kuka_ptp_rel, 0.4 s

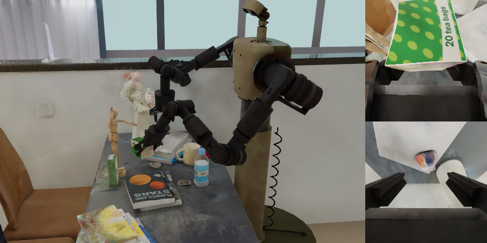R joints -30 92 41 -76 22 137 -48, 404 -273 153, 0 -46 -89, 100 0 1, 76. L joints -120 -95 148 -91 -20 71 -5, 510 -10 98, 33 -54 -77, -86 -52 -1, 64. Camera 492 1494 791, -10 -93 -34, -99 10 0

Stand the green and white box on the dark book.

R: GRIP(77.2)
L: PTP_REL {A1 9.68, A2 11.70, A3 -12.15, A4 -15.26, A5 0.86, A6 3.91, A7 1.20}
L: GRIP(58.9)
